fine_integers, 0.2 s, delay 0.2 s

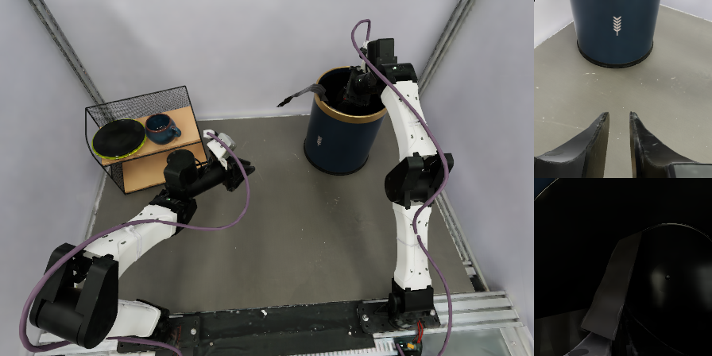R 583 -243 225, 68 20 -71, -10 -93 -36, 3. L 356 57 228, 52 -85 -8, -85 -53 3, 20. Camera -98 39 858, 55 -4 -84, -7 -100 0
58324,-24254,22491,-26290,3221,-10014,295,35624,5698,22834,16892,-9030,15249,1957

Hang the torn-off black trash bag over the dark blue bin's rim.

58029,-24167,21328,-26520,3448,-9555,0,35623,5698,22835,16892,-9030,15249,1983
